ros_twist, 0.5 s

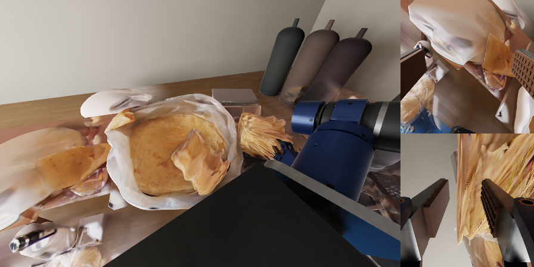R 165 -561 168, 77 -58 -26, -11 28 -95, 31. L 322 531 398, 77 1 -64, 33 -86 39, 75. Base. Head -32 44. Camera 9 -31 645, 60 -39 -70, -54 -84 1

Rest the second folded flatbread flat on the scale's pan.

right_twist: {linear: {x: 0.057, y: -0.044, z: -0.013}, angular: {x: -0.01, y: -0.01, z: -0.01}}
right_gripper: {position: 0.029}
left_twist: {linear: {x: 0.000, y: 0.000, z: 0.000}, angular: {x: 0.00, y: 0.00, z: 0.00}}
left_gripper: {position: 0.075}
cmd_vel: {linear: {x: 0.000, y: 0.000}, angular: {z: 0.000}}
head: {pan: 0.00, tilt: 0.00}
